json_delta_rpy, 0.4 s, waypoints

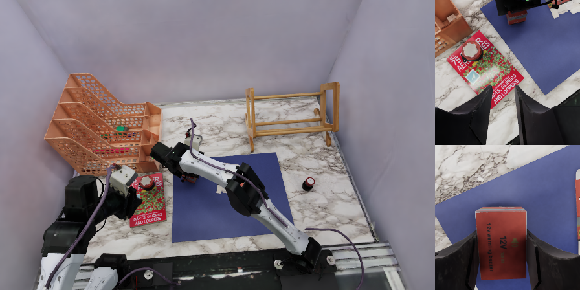R 374 67 40, 57 -25 -78, -36 -93 3, 55. L 190 227 208, 66 -48 -58, -58 -81 1, 31. Camera -127 -18 934, 56 -2 -83, -7 -100 -2

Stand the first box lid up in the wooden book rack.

{"right": {"position": {"x": -13.9, "y": -29.6, "z": 71.3}, "rotation": {"roll": 1.6, "pitch": -1.4, "yaw": 0.1}, "grip": 0.51}, "left": {"position": {"x": 0.2, "y": 0.5, "z": 0.0}, "rotation": {"roll": 0.5, "pitch": 0.6, "yaw": 0.0}, "grip": 0.34}}
